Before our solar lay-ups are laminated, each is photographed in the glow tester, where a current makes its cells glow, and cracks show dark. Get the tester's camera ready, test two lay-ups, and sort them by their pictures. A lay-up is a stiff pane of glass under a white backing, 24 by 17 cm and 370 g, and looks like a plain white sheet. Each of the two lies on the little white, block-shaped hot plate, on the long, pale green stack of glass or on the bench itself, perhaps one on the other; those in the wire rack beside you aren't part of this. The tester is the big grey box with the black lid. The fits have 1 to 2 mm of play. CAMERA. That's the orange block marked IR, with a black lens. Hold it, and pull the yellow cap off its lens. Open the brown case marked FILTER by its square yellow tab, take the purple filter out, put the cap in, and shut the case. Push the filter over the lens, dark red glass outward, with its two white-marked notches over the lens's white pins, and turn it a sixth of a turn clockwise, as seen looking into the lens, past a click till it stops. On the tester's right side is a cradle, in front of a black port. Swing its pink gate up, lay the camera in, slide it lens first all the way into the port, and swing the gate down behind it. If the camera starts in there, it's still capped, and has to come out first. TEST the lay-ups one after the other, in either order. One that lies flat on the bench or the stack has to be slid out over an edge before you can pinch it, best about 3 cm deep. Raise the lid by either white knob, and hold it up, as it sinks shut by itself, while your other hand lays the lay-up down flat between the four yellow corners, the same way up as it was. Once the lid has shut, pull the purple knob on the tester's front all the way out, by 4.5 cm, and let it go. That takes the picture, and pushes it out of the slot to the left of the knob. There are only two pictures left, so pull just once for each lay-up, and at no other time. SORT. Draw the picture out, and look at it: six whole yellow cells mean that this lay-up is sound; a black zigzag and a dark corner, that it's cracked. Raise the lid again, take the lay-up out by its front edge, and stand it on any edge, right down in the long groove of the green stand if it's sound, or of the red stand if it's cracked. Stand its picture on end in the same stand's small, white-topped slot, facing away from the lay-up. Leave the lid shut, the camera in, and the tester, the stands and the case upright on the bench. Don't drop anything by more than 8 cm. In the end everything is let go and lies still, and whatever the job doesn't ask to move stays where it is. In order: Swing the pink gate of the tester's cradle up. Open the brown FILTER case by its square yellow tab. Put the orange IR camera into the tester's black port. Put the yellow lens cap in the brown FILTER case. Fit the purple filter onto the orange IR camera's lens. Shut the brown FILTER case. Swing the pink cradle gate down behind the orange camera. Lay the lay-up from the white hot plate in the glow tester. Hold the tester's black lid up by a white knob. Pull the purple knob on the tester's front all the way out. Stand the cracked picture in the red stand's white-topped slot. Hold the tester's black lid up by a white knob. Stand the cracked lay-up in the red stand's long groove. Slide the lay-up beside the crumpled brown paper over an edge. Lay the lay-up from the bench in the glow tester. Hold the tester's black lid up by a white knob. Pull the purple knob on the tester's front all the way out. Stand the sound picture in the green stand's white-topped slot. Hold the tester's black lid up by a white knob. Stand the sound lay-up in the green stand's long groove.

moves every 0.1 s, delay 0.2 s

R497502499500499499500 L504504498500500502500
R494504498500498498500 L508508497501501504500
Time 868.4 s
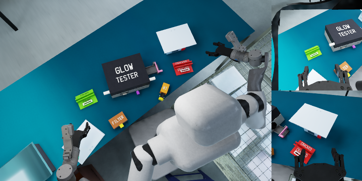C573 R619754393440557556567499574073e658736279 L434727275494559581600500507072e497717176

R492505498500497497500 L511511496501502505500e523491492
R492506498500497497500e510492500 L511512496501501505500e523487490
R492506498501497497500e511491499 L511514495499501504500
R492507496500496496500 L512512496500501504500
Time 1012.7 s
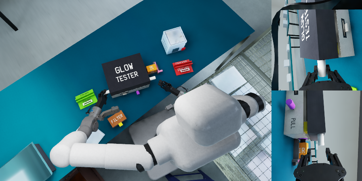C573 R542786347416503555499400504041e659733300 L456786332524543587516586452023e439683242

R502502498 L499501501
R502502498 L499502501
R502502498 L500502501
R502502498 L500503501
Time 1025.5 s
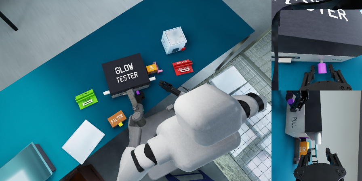C573 R543787347416503555499400504041e660732299 L508809337499560580588463529039e492745209

L500499501501500500468
L500499501501500500479
L500499501501500500486
L500499500500500500486
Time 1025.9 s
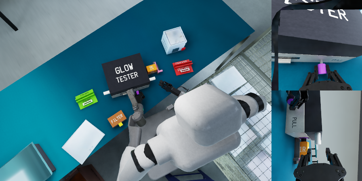C573 R543787347416503555499400504041e660732299 L508809337500560580588463528021e492745209

L500499500500500500486
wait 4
L501499496
L502499492
L503499490
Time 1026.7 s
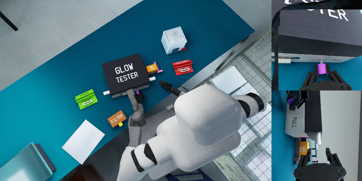C573 R543787347416503555499400504041e660732299 L509809337500560580588463528022e492745209

L502499492
L502499493
L502499494
L502499494
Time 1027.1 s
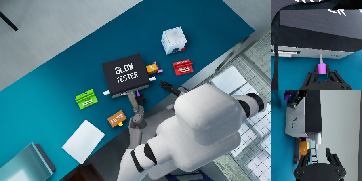C573 R543787347416503555499400504041e660732299 L510809334500560580588462528022e492744206

L501499494
L501499494
L501499496
L501499496
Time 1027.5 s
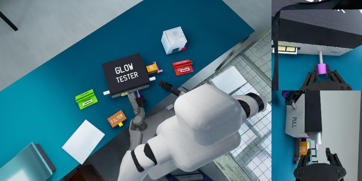C573 R543787347416503555499400504041e660732299 L510809331500560580588462528022e492743204

L501499496
L501499496
L500499497
L500499497
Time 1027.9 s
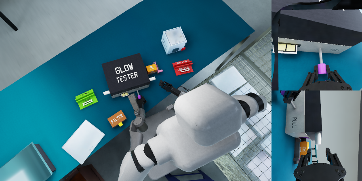C573 R543787347416503555499400504041e660732299 L511809329500560580588462528022e492742203

L500499497
L500499498
L500499498
L500499498
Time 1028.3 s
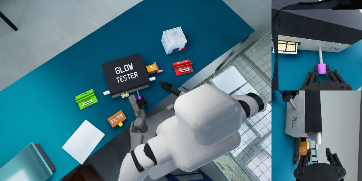C573 R543787347416503555499400504041e660732299 L511809328500560580588462528022e492742202

L500499498
L500499497
L500499497
L500499497
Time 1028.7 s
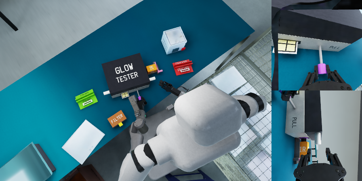C573 R543787347416503555499400504041e660732299 L512809327500560580588462528022e492741201

L500499498
L500499498
L500499498
L500499498
hold
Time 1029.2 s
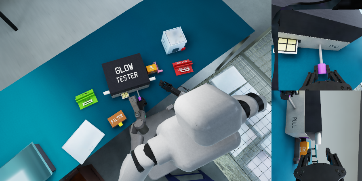C573 R543787347416503555499400504041e660732299 L512809326500560580588462528022e492741201

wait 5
L500499498501500500519
L500499498501500500519
L500501499500500500516
hold
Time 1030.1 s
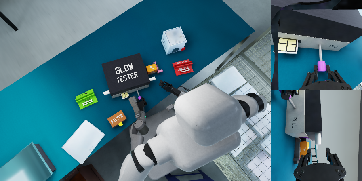C573 R543787347416503555499400504041e660732299 L512808326500559581588462528030e492740200

hold
hold
hold
L498496495499500504505
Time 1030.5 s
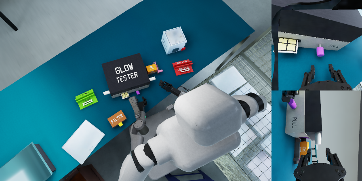C573 R543787347416503555499400504041e660732299 L512808326500559581588462528040e492740200

L497492490499500507505
L495492492499501507511
L490495497498500508508
L486495500498500509505
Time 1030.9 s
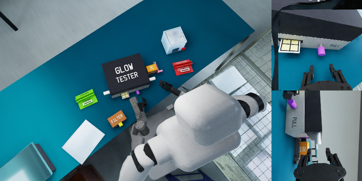C573 R543787347416503555499400504041e660732299 L510807324496560580591469529045e492739199

L490495501499500506500
L490496500499500505509
L488496500499500505509
L485495501500500505505
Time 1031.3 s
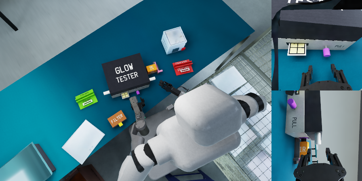C573 R543787347416503555499400504041e660732299 L506805323490561579593478529051e490739199

L484495501500500505500
L485496501499500505500
L487496501499500505500
L489495501500500504500
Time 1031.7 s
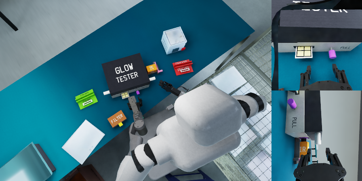C573 R543787347416503555499400504041e660732299 L501804323485561578594486529060e488738199

L490496500500500503509
L490496500500500503509e501499498
L490497501500500503506e502500499
L493498500
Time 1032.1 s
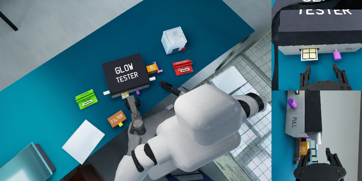C573 R543787347416503555499400504041e660732299 L497803323482561577595491529065e487738199

L493498500500499502500
L493498500
L495498500499500502500
L495497500
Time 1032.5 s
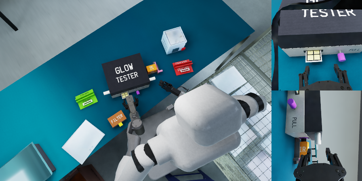C573 R543787347416503555499400504041e660732299 L494802323480560577595494530068e487737199

L495497501
L494498501500500501500
L495498501
L496498501500500502500
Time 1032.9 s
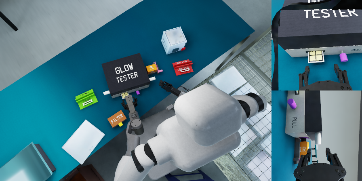C573 R543787347416503555499400504041e660732299 L492802323479561576595496530068e487737199

L496498501
L497499500
L497499500
L496498500500500501500
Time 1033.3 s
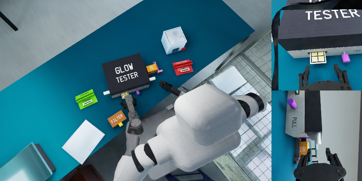C573 R543787347416503555499400504041e660732299 L490801323477561576595498530068e486737199

L497498500
L496498500
L496498500500500501500
L496498500
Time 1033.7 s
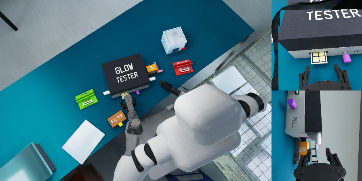C573 R543787347416503555499400504041e660732299 L490801323477561576595498530068e486737199

L497499500500500501500
L498499500
hold
hold
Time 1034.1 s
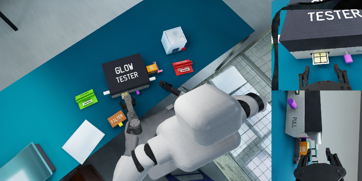C573 R543787347416503555499400504041e660732299 L488801323477560576595499530068e485737199

hold
L498503505
L497507509
L497510511
L498508508
L498507509500499500500
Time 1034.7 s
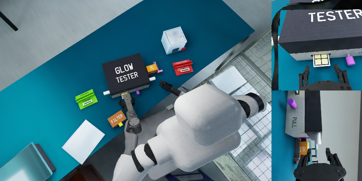C573 R543787347416503555499400504041e660732299 L487802325476560576595500530068e485738201

L498509511
L498508509
L498506506
L499504506
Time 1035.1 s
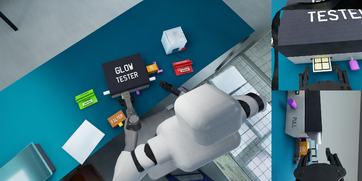C573 R543787347416503555499400504041e660732299 L486805329475560576595500531068e486741204

L500502504500500500472
L501501502500500500472
L502502500500501500482
L501502499500500500491
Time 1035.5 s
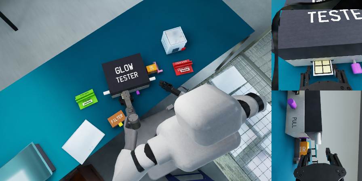C573 R543787347416503555499400504041e660732299 L485806331475560576595500531059e487742206

L501502499500500500491
L501502499500500500491
L502501494
L503501490
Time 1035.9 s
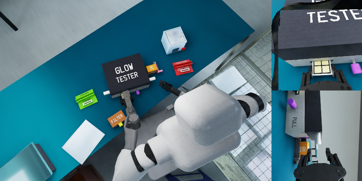C573 R543787347416503555499400504041e660732299 L486806331475560576595500531049e487742206

L504501489
L503501490
L503501491
L503501491
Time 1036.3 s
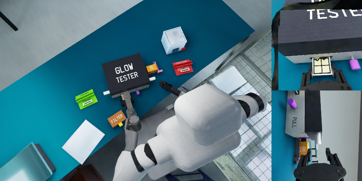C573 R543787347416503555499400504041e660732299 L487807328475560576595500531049e487741204

L503500492
L503500492
L502500493
L502500494
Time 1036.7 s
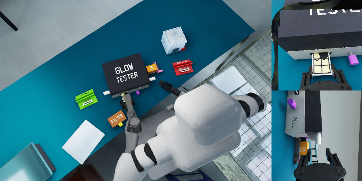C573 R543787347416503555499400504041e660732299 L487807325475560576595500531049e487739202

L502500496
L501499497
L502499496
L502499496e504499495
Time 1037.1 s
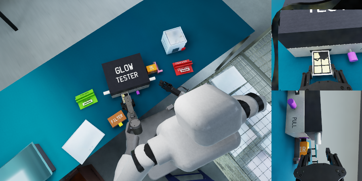C573 R543787347416503555499400504041e660732299 L488807323475560576595500531049e487738200

L501499497
L501498497
L500498497
L500498498
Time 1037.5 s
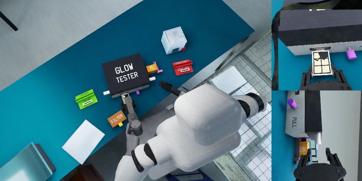C573 R543787347416503555499400504041e660732299 L489807322475560576595500531049e487738199

L499497499
L499496499
L499497498
L499497498
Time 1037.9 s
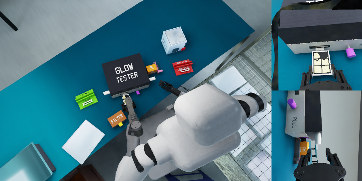C573 R543787347416503555499400504041e660732299 L489807320476561576595500530049e488737198

L500497498
L499496499
L499497500
L499497501
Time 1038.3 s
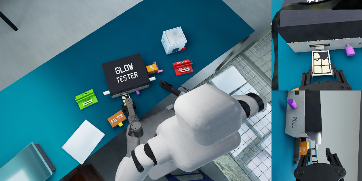C573 R543787347416503555499400504041e660732299 L490807319476560576595500530049e487737197

L499497501
L499497501
L499497501
L498498501
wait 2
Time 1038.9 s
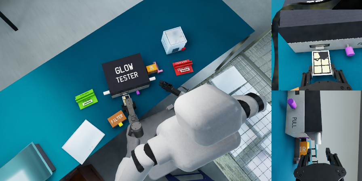C573 R543787347416503555499400504041e660732299 L490806319475560576595500531049e487736197

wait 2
R500500499496499500500 L506497502503503501490
R500499499492499501500 L511494503506505503490
R500498498491499502500 L515497501506506503490
R500498498491499502500 L516498500505506503490
R501499499494499501500 L510500499503504501490
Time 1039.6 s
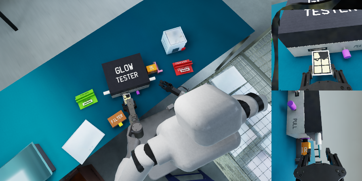C573 R543787347416506553500401511041e661731300 L491804321477554581596501527049e487736196

R501498499495499501500 L511499499503504501490
R501499498492499501500 L512497501505506503490
R500498497491499501500 L516497501506507503490
R500498498491499502500 L515497501506506503490
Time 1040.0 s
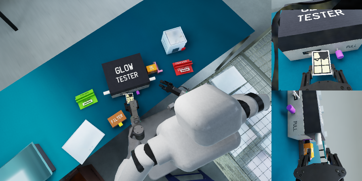C573 R544786346415510552501402522041e663729301 L496801322481547586598503520049e486735196

R500499498495499501500 L510499500503504501490
R501499499495499501500 L509499501503504501490
R501499498492499501500 L511496503506505503490
R501498498491499501500 L515496503507506504490
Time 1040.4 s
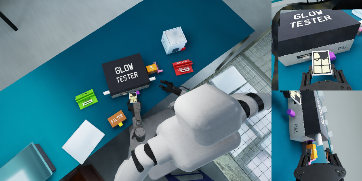C573 R544786345414514549503405532041e664727301 L500800322485540591599505514049e485735196

R500497497491499502500 L515497502506506503490
R500498498490499502500 L515497503506507502490
R501498498490499502500 L514496504506507503490
R501497498491499502500 L513497504506506504490e505504503
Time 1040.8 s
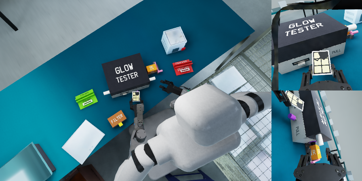C573 R544785344413519546504410544041e666725302 L505797324491530595599509506049e485735197

R501498497492499501500 L513497504506506503490e506505502
R500498498491499501500 L512497504506506503490
R500498498490499502500 L511496505507506503490
R500497498491499502500 L513496506507506503490
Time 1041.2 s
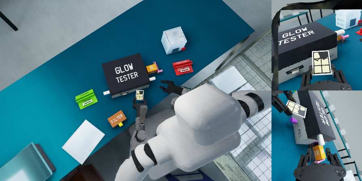C573 R544785344412523542506417556041e667723303 L511794326499520598599514498049e486737198

R501498498492499502500 L513497505506506503490
R501497498492499502496 L513497505506506503490
R501498498491499501500 L513496505507506503490
R500498498490499502500 L514496506507506503490
